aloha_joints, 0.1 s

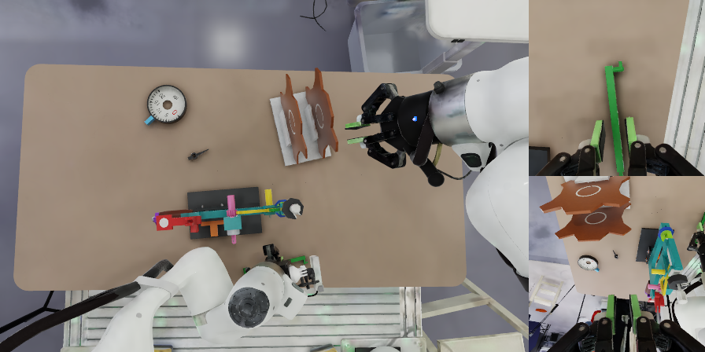R joints -53 29 85 -82 -5 100 109, 602 -187 388, 2 48 -88, -99 -13 -10, 14. L joints -11 17 -43 -130 15 156 14, 324 -90 29, 6 -26 -96, -97 -22 0, 22. Camera 476 10 1020, 8 -6 -99, 0 -100 6
[-0.198, 0.297, -0.747, -2.273, 0.267, 2.728, 0.239, 0.28, -0.925, 0.514, 1.475, -1.426, -0.084, 1.751, 1.905, 0.18]

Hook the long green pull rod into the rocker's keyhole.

[-0.211, 0.310, -0.734, -2.267, 0.284, 2.734, 0.226, 0.28, -0.925, 0.514, 1.475, -1.426, -0.084, 1.751, 1.905, 0.18]
